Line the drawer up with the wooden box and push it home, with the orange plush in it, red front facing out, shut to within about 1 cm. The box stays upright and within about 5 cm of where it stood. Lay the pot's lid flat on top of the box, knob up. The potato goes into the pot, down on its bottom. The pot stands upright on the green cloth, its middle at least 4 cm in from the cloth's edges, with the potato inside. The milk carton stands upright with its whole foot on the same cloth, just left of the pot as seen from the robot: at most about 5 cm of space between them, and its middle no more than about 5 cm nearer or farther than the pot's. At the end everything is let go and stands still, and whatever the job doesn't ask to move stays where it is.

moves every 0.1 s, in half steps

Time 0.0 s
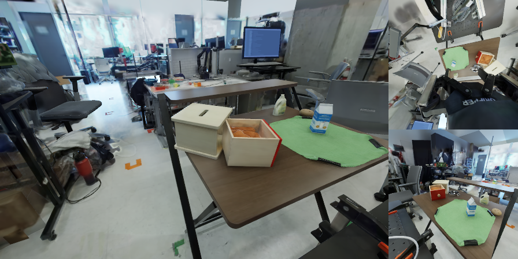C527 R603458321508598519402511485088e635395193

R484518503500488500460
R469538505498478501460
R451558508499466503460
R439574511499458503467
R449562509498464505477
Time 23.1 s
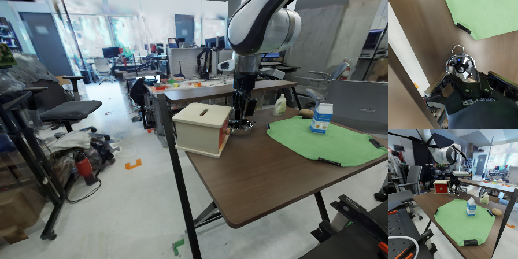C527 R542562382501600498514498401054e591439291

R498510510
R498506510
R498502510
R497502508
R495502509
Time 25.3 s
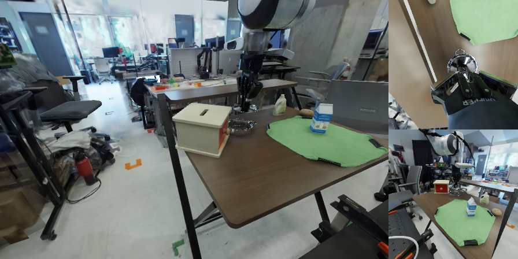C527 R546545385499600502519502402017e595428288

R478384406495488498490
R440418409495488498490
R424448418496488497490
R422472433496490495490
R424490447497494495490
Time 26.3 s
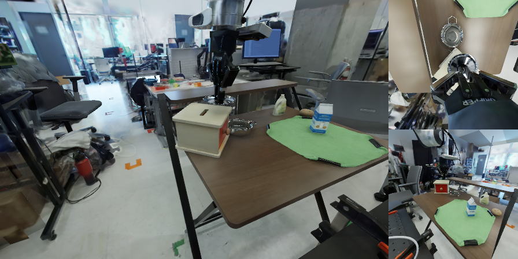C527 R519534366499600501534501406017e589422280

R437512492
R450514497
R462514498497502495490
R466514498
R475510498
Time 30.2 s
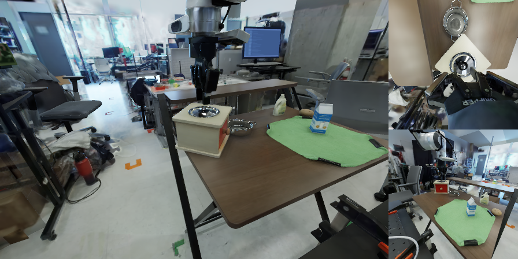C527 R506535366500600501535501406048e583430281

R548462499
R575490505
R597508505
R605516506496500500500
R603520507
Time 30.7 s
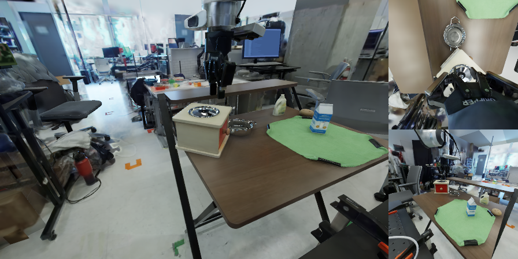C527 R519534370501600500534499406048e588426282

R599522504
R594522502
R589528500
R581530498
R569530496502500504500
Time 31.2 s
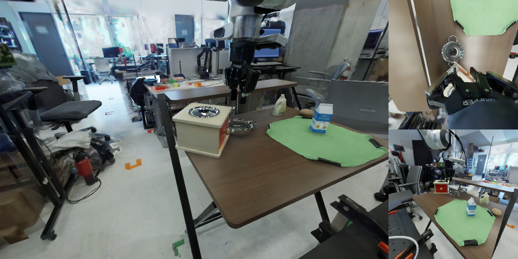C527 R537541373502600499534499406048e594423284

R557524495
R538514491
R524512489
R515514489
R511514490
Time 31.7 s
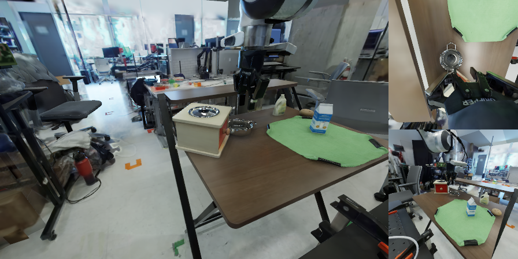C527 R543545374502600500533499406048e597423284

R512516492
R511516495
R512518497
R510518498
R508520498
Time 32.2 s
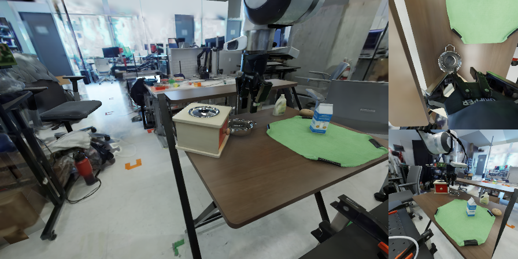C527 R545548373502600500533499406048e597423285

R504516500
R501514502
R498510501
R498508501
R498508501
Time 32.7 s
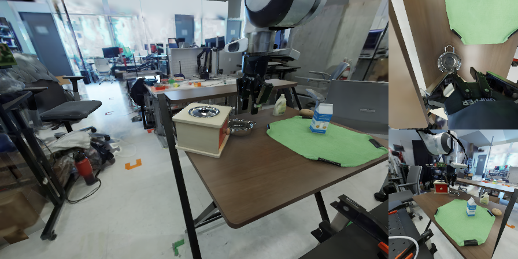C527 R546549373502600500533499406048e597423285

R498508501
R497506499
R497504499
R496502497
R496500497
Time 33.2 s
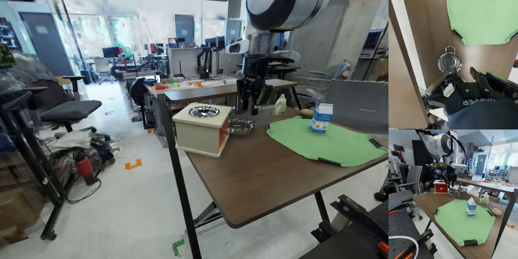C527 R546550374501600501534500406048e598423285

R495500498
R496498497
hold
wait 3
R497526499
R497552499
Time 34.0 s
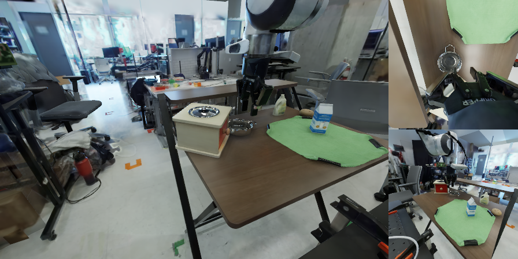C527 R546550373500600500534500406048e598423285

R497572499
R497578499
R497570504
R496556506
R496536511
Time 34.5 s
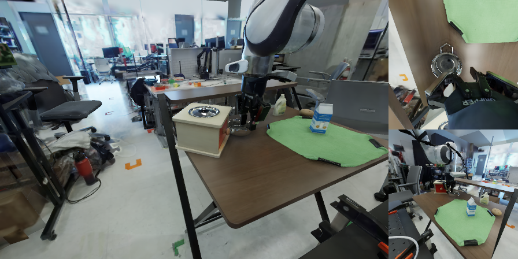C527 R546562371500600499534500406048e596429289

R495526513
R496522515
R496522515
R498518514
R498520514
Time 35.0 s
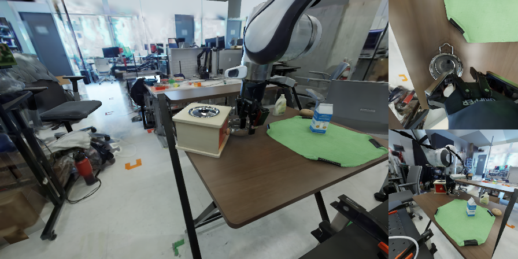C527 R545566371499600499534500406048e596431290

R498520514
R498522514
R499518512
R499514512
R500508513
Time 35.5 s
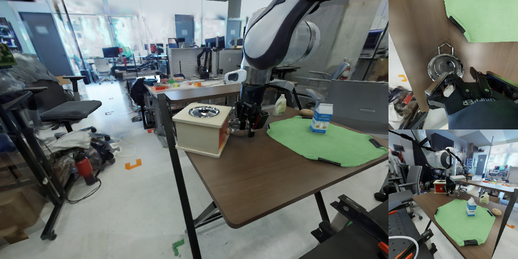C527 R545569371499600499534500406048e595433291

R498506514
R498504514501500497460
R500504513501500497460
R501506511501500497460
R503504505501500497464
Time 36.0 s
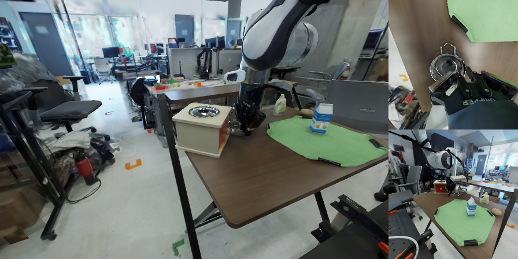C527 R545569373499600500534500406022e595434291

R504502503500500496473
R504500500498500496482
R504498498499500498490
R503500496499502498491
R503500496499502498491
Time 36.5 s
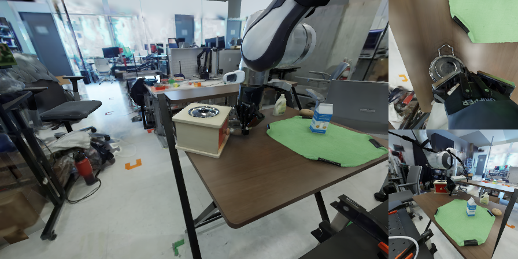C527 R545570373500600500534500406009e595435292

R503500496
R503500496
hold
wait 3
R514482502
R527466510
